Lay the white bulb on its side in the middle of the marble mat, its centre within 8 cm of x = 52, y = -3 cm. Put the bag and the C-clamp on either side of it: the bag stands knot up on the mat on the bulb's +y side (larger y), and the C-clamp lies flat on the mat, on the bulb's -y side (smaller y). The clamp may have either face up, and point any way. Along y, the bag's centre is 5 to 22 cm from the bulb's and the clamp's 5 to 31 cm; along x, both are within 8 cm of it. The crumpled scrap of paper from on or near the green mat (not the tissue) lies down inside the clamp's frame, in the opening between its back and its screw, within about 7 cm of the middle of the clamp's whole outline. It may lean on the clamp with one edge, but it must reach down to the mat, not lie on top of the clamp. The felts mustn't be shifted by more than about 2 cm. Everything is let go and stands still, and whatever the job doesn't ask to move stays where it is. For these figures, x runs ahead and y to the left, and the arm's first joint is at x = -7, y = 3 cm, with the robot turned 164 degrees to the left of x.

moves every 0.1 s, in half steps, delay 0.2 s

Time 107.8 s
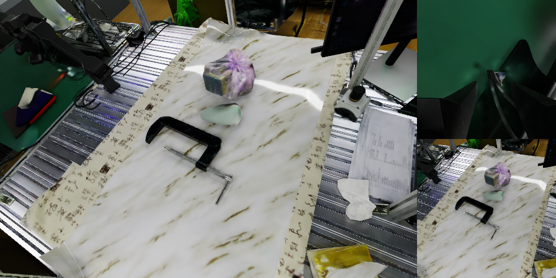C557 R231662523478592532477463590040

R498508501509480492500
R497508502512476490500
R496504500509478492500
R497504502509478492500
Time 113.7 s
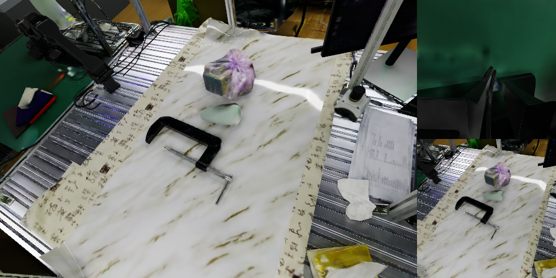C557 R231671529464591520416459535019

R498508504
R497510502
R496510500
R497510499
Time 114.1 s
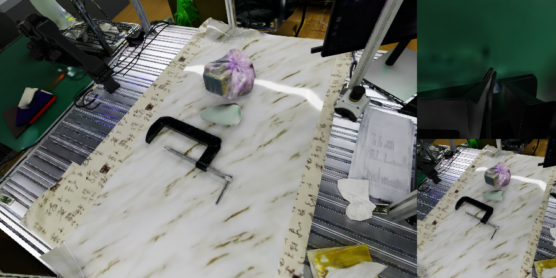C557 R230673530464591520416459535019

R497508502
R497510502
R497510502
R497508502
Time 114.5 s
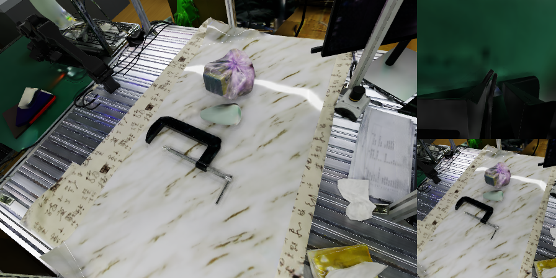C557 R230674530464591520416459535019

R500500500
R500500500
R503504501
R503504501
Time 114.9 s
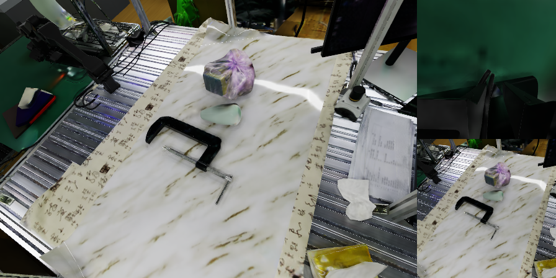C557 R229674531464591520416458535019

R500504500
R499504498496510500500
R499500498494522502500
R498502497496516500496
R497506495
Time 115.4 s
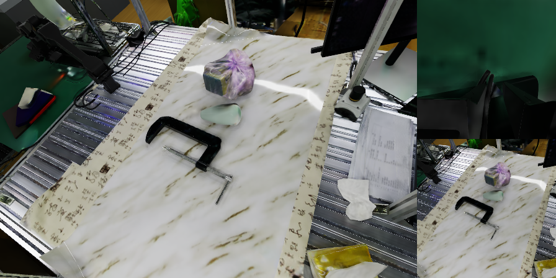C557 R229674531464591520417458537019

R498506497
hold
hold
hold
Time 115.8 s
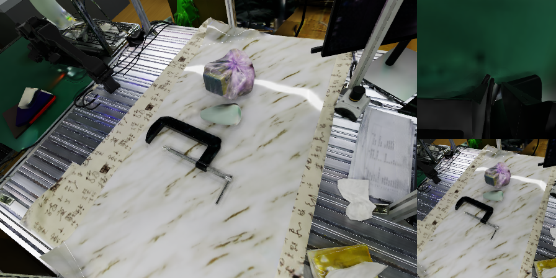C557 R228675530466591521420459544016

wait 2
R499498498
R499492498503500501500
R500492500504500500500
R502490499
R501492497503500498500
R500494500506500498500
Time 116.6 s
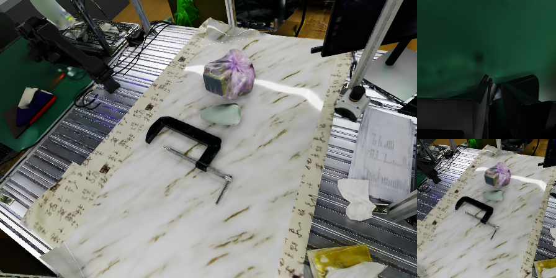C557 R228674530465591522420459543015

R500492500508500497500
R501492502508498497500
R503492501506498498500
R499498503506500498491
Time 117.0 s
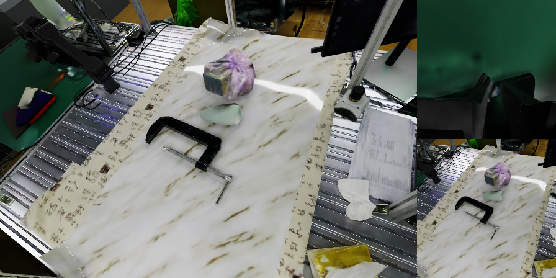C557 R228673530466590526419458542015

R496502505510500496491
R494502506512498497500
R494502506511498498505
R494502506511498498505
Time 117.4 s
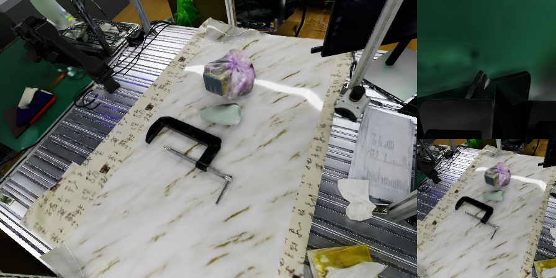C557 R227672530467589531418457538000

R494500506511500498505
R494502506511500498505
R494502506510498496505
R493504504511498495505
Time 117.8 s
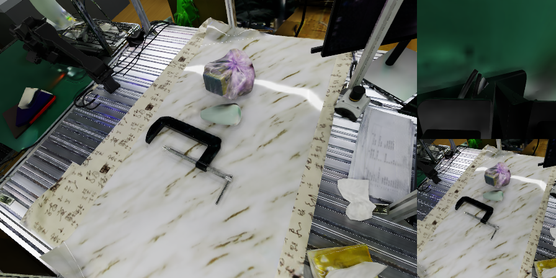C557 R226672532467587537418455534001

R492500505512498497505
R492500505509500499505
R493502504506500498505
R493502504506500498505
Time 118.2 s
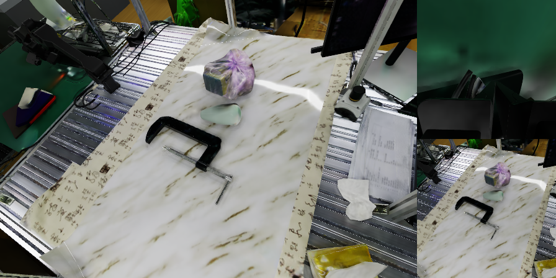C557 R224672533468585543416454529001

R493502504506498498505
R493502504506498498505
R498504504503500498505
R499508503502500499505
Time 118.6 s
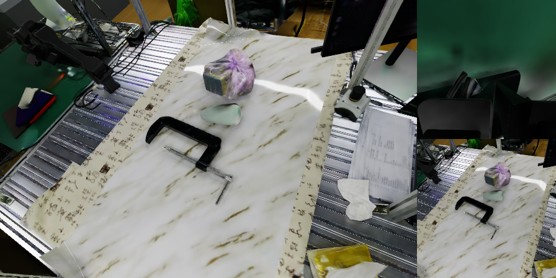C557 R223673534469583546416453527001

R500510500500500500505
R502510499499500498505
R502508499499500498505
R501510497500500500505
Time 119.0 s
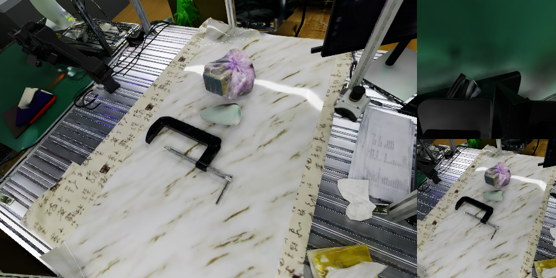C557 R223674534469582547415453526001

R501508502500500500505
R500510500500500500505
R500506500500500500505
R502506499500500500505
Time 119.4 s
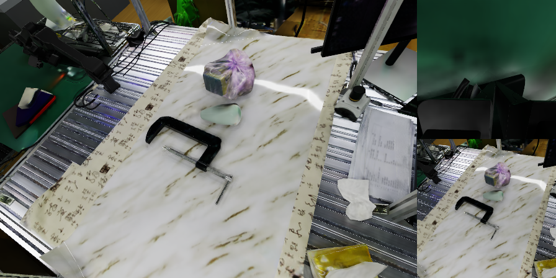C557 R223675534469583547415454526001

R500502500500500500505
R501500502500500500505
R501500502500500500505
R501500502500500500505
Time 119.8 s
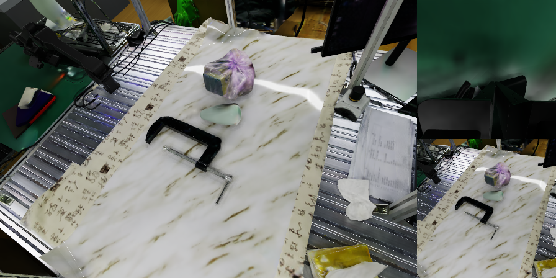C557 R223676534469583547415454526001

R502502499500500500505
R503500498498500497505
R506498498495500496505
R508498497496498498505
